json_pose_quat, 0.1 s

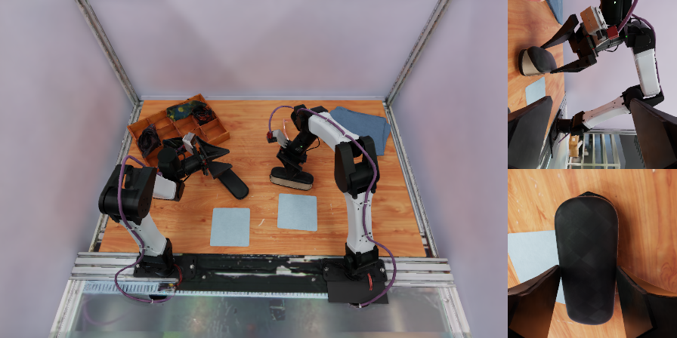R 337 -112 54, -25 49 -83, 89 -22 -40, 61. L 327 113 156, 51 -86 -2, 3 0 100, 88. Camera -183 -6 952, 51 3 -86, 2 -100 -2
{"right": {"position": [0.337, -0.112, 0.054], "rotation": [0.287, -0.780, -0.555, -0.041], "gripper": 0.061}, "left": {"position": [0.327, 0.113, 0.156], "rotation": [0.679, 0.684, 0.199, 0.178], "gripper": 0.088}}

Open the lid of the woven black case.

{"right": {"rotation": [0.286, -0.781, -0.554, -0.040], "gripper": 0.053}}
